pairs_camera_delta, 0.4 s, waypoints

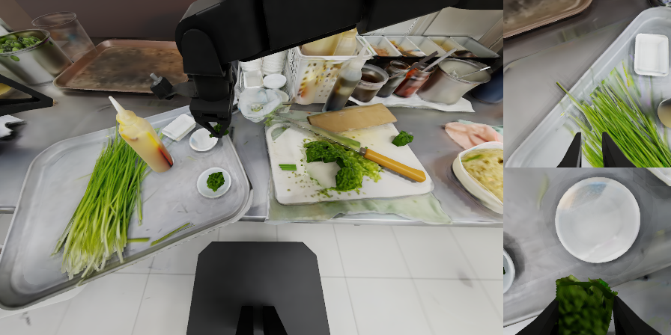R -73 -92 362, -5 50 87, 3 -86 50, 38. L -367 -118 275, 28 -14 95, 90 38 -21, 15. Base. Camera 340, 0 -50 -86

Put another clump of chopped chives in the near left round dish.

R: position x=-32 y=-8 z=+7 rotation rx=+0.7 ry=-0.1 rz=+0.6 grip=-1 | L: position x=-1 y=+1 z=+0 rotation rx=-0.1 ry=+0.1 rz=+0.2 grip=+1 | base forward=+0 left=+0 turn_left=+0.0
